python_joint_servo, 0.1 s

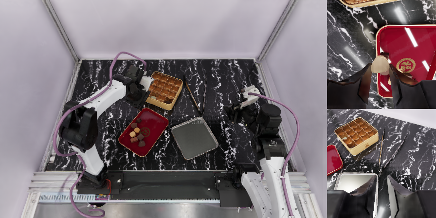R joints -1 32 37 -20 -25 -6, 248 -238 247, 88 41 -25, 43 -90 0, 22. L joints -24 100 76 -45 4 7, 336 151 100, 30 -21 -93, -53 -85 2, 30. Camera -186 22 938, 52 0 -86, 1 -100 0
right.servo_j([-0.012, 0.566, 0.639, -0.351, -0.433, -0.109])
right.gripper.move(0.022)
left.servo_j([-0.421, 1.748, 1.334, -0.792, 0.067, 0.114])
left.gripper.move(0.030)

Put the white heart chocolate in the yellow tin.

left.servo_j([-0.401, 1.857, 1.497, -0.774, 0.046, 0.077])
left.gripper.move(0.024)
